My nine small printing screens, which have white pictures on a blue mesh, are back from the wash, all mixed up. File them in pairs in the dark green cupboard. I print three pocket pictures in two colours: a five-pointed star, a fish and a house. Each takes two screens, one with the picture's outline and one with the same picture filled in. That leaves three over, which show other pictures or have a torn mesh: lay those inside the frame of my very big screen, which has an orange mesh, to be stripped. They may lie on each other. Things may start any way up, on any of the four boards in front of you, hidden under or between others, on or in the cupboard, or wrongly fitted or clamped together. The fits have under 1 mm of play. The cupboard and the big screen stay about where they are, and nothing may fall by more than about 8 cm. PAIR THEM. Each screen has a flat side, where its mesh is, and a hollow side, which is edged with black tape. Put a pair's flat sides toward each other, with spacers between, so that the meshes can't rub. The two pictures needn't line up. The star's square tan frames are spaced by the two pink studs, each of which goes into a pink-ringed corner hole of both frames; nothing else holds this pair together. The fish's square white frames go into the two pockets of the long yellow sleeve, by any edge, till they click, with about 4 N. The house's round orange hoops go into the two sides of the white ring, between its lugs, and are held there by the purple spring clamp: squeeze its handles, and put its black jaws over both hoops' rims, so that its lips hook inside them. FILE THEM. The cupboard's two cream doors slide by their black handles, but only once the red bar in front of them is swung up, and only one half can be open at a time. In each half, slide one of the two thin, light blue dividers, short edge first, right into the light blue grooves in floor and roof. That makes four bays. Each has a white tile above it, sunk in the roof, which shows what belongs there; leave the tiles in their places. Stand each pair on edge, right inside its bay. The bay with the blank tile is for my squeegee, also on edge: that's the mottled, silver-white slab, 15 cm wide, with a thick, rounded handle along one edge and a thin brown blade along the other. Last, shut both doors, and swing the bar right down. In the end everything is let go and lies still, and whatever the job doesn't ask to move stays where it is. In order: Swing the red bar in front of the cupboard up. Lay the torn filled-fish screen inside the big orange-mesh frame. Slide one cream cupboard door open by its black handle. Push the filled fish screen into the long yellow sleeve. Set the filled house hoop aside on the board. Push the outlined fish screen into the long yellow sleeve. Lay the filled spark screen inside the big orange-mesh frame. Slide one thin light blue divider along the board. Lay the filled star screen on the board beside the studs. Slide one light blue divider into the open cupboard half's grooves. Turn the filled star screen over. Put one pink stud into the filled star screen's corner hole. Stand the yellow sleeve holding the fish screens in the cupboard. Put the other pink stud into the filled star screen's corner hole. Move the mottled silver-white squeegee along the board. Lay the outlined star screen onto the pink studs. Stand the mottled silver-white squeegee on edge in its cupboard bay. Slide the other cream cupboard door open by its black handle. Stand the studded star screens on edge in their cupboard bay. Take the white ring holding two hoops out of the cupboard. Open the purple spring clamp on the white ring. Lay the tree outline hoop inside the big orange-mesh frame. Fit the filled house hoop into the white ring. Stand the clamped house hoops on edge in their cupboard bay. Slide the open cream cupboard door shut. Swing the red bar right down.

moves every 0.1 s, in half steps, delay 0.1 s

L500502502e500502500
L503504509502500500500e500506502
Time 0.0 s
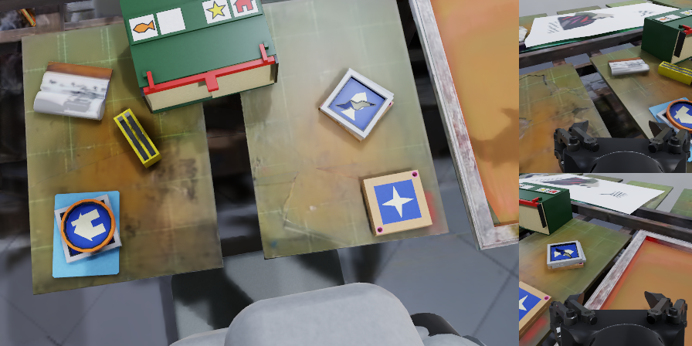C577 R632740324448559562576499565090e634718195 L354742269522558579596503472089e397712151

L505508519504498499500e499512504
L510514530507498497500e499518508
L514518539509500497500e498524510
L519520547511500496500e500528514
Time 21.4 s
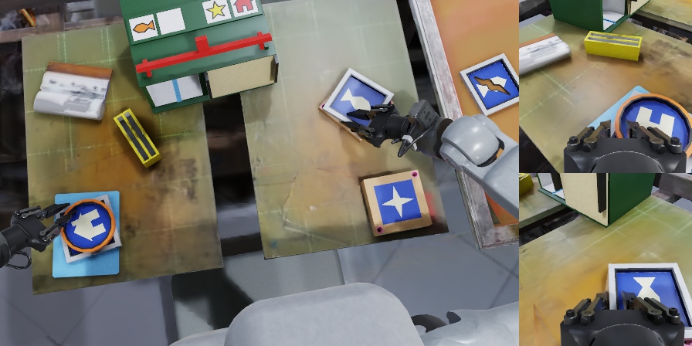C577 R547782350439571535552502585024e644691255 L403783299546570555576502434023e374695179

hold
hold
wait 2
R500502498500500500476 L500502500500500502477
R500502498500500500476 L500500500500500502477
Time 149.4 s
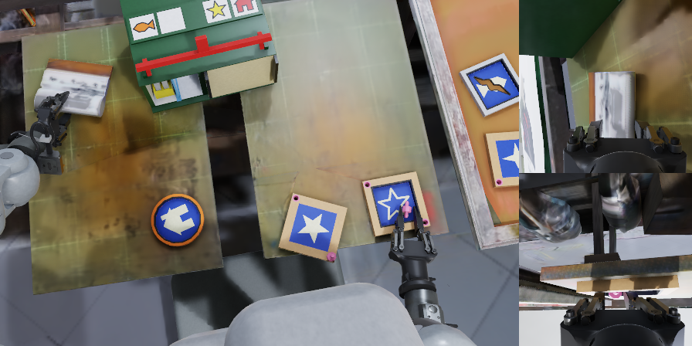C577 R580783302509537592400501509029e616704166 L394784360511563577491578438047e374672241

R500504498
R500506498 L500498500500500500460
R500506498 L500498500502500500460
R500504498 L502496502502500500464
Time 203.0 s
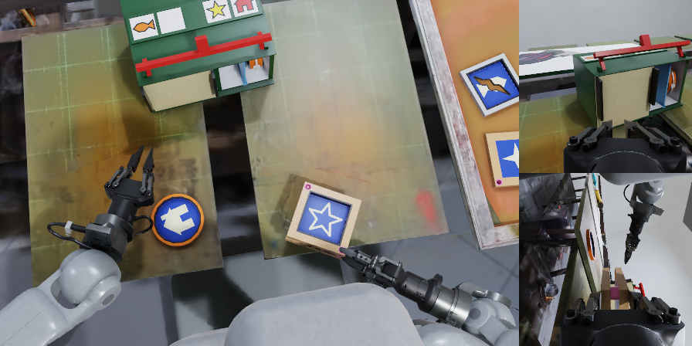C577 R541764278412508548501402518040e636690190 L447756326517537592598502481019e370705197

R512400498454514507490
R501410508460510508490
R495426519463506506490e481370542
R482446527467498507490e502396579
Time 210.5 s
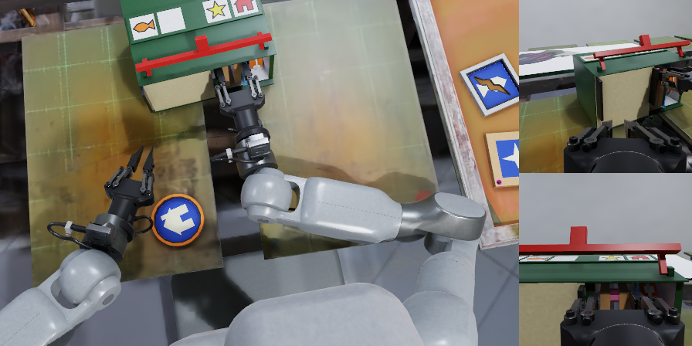C577 R484757375470514595595500530042e592753284 L447756326517537592598502481019e370705197

hold
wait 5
R502500484
R507500467
R511502453
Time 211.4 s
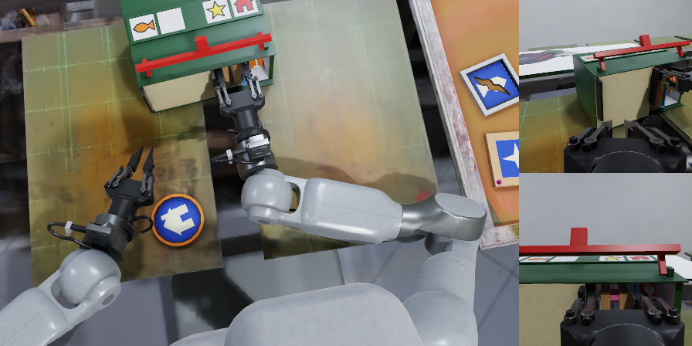C577 R484756372470513595595500530043e593753283 L447756326517537592598502481019e370705197

R516508452
R521512459
R522514463
R538530478500502500500
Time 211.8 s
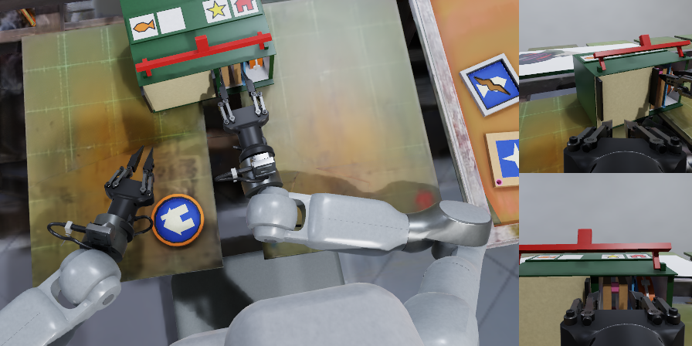C577 R486756365470513594595500531044e596754280 L447756326517537592598502481019e370705197

R550540492e544498464
R541538498e533500471
R538532500
R534528501502502500500
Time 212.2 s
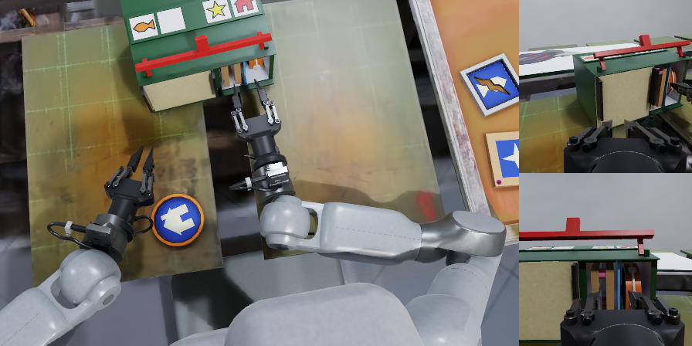C577 R492761363469512594595501531044e602753275 L447756326517537592598502481019e370705197

R536528502
R530530501
R524524500
R520520499
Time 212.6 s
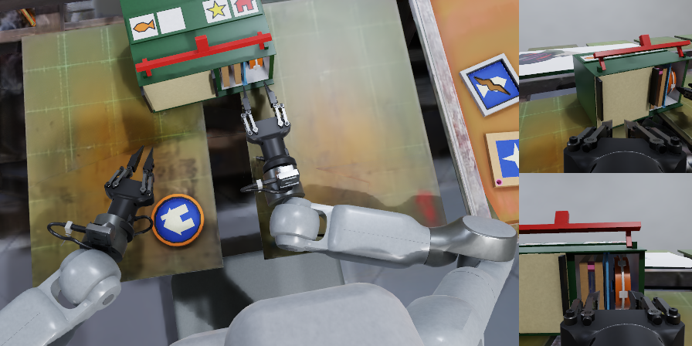C577 R497765363470511595595501530044e607752273 L447756326517537592598502481019e370705197

R516518499
R516516500
R516516500
R516516500
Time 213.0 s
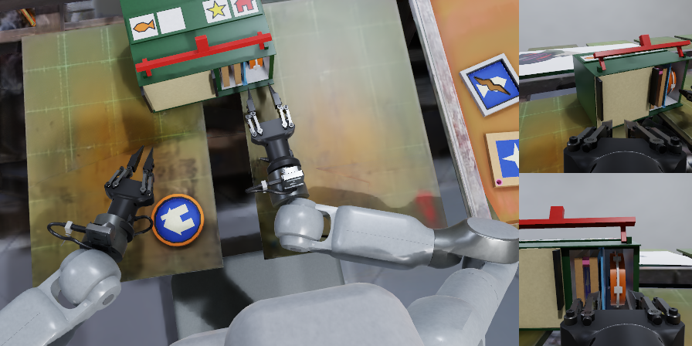C577 R499766363470511595595501530044e608751272 L447756326517537592598502481019e370705197

R516516500
R512512500
R508510499
R506508499
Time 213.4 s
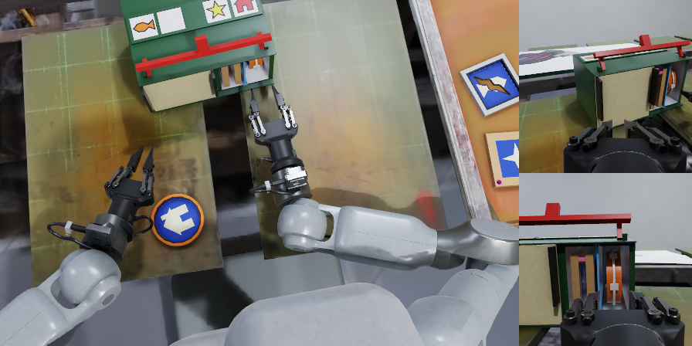C577 R501768363470511595595501530044e609751271 L447756326517537592598502481019e370705197

R506508499
R506506499
R506506499
R504506499
R502504498
hold
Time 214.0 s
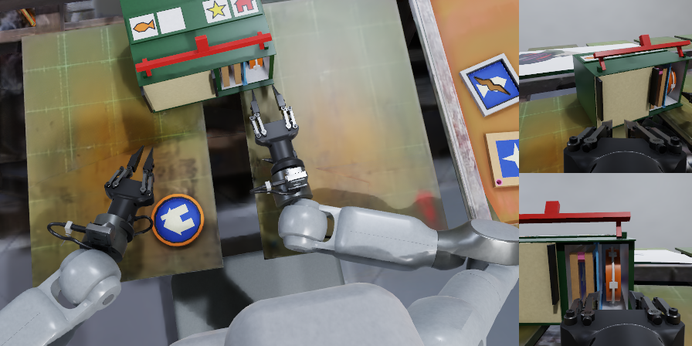C577 R501768363470511595595501530044e610751271 L447756326517537592598502481019e370705197

hold
hold
R498500510502500500492
R495502517502500500492
R493500521500500500494
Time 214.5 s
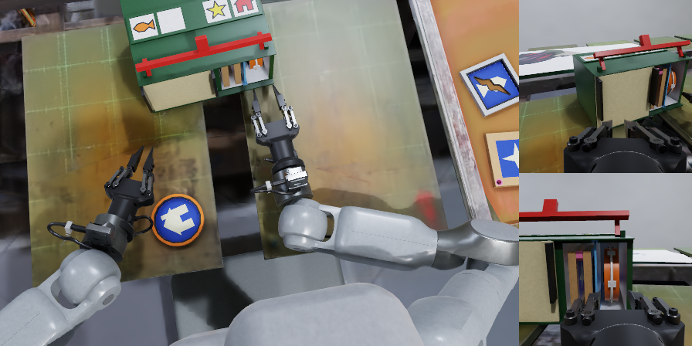C577 R502769364471511595596500530040e609751271 L447756326517537592598502481019e370705197

R490496523
R489494529
R489494533
R489494533
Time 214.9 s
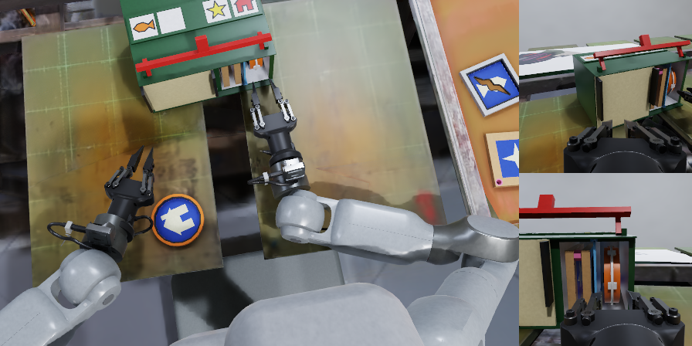C577 R500770368471512595596500530037e607751273 L447756326517537592598502481019e370705197

R489494531
R490494527
R492494525
R494494515
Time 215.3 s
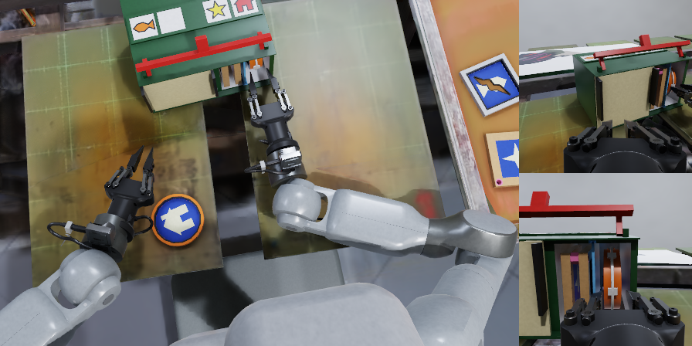C577 R499770374471512595596500529037e605751275 L447756326517537592598502481019e370705197

R494494513
R492496513
R494496515
R495496509
